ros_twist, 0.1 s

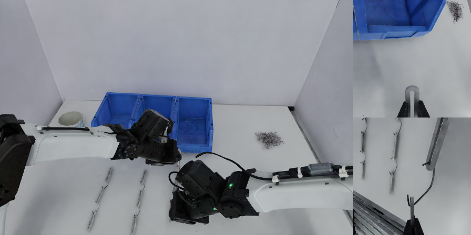R 188 7 89, 20 56 -81, 13 -83 -54, 3. L 358 3 122, 40 -56 -72, -27 -83 49, 12. Camera -133 0 706, 76 1 -65, 2 -100 2

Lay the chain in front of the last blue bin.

right_twist: {linear: {x: 0.001, y: 0.002, z: -0.079}, angular: {x: -0.02, y: 0.25, z: -0.02}}
right_gripper: {position: 0.001}
left_twist: {linear: {x: 0.000, y: 0.004, z: -0.108}, angular: {x: 0.03, y: 0.21, z: 0.09}}
left_gripper: {position: 0.009}
